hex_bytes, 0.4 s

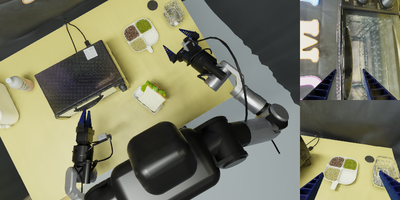R 104 1123 368, -68 29 67, 70 -4 72, 103. L -288 1153 34, 8 19 98, 10 97 -20, 51. Camera 1347, 0 100 8, 100 0 0

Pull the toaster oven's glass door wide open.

8008008008008008000008047F184981B80580283D
